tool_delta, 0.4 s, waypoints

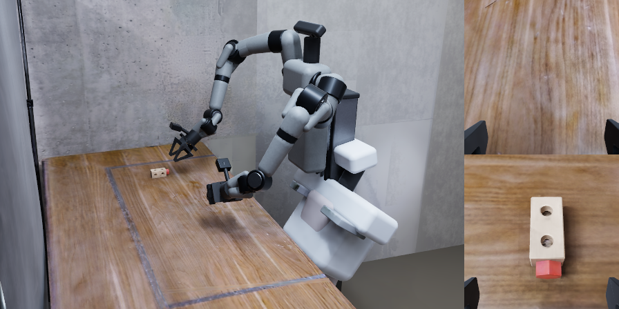R -240 742 2014, -71 65 -27, -35 1 94, 73. L -48 740 1620, -37 53 76, 91 6 40, 69. Camera 824, 0 34 94, 100 0 0

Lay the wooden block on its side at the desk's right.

R506501495501500500501 L500500500500500500501
